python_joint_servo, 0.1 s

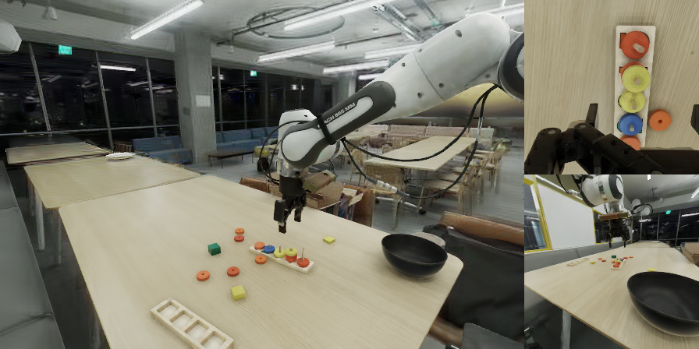R joints -3 18 3 -105 -2 125 -8, 640 2 120, 1 -1 -100, -15 99 -1, 84. Camera 198 565 471, 68 -69 -25, -71 -70 -1
arm.servo_j([-0.047, 0.310, 0.057, -1.829, -0.031, 2.180, -0.134])
arm.gripper.move(0.084)

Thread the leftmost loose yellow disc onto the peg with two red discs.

arm.servo_j([-0.047, 0.305, 0.059, -1.819, -0.024, 2.143, -0.136])
